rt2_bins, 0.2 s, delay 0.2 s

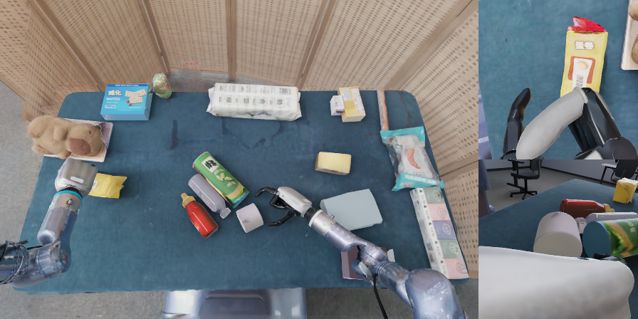R 372 -86 48, -42 87 -25, 88 46 13, 87, tips -33 82 128, -50 156 132, -43 84 83, -61 79 76, -73 80 61. L 400 451 137, -16 26 -95, 98 -3 -17, 84, tips 20 81 133, 31 154 141, 29 76 82, 46 81 73, 59 83 56. Camera 226 -9 858, 36 1 -93, 3 -100 0

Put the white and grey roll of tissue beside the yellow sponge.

0 127 131 127 128 128 128 5 128 128 128 128 128 128 128 128 128 128 128 128 128 128 128 128 128 128 128 128 128 29 128 128 128 128 128 128 128 128 128 128 128 128 128 128 128
